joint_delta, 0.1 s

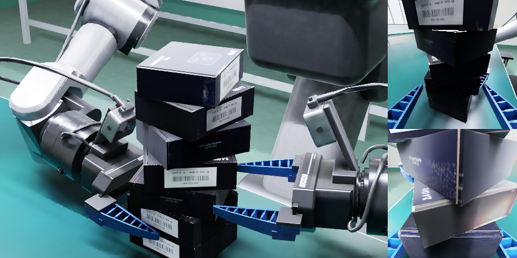R joints -35 -24 28 -52 59 -70 -20, 373 38 36, 0 98 -18, 100 0 1, 100. L joints -6 47 -23 -88 -36 -52 23, 352 110 91, 38 -92 -7, -92 -38 0, 101. Camera 885 463 465, -72 -56 -42, -62 79 1

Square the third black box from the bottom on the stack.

R494490530502469512492501 L493492493499496508499501
